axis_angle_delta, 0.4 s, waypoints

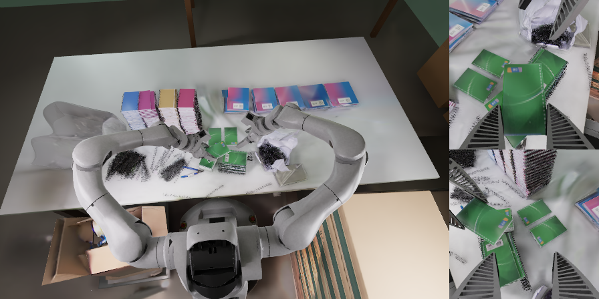R 557 -172 207, 26 38 -89, 83 -56 -1, 95. L 514 0 162, 20 -44 -87, -91 -42 1, 76. Camera -99 -31 1310, 48 -3 -88, -9 -100 -1

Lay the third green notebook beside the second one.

right position: -2.9 0.5 0.4; rotation: 0.04 -0.01 1.00 13.3; gripper: 9.6
left position: 0.7 -2.5 1.0; rotation: 0.05 -0.03 -1.00 17.1; gripper: 6.9
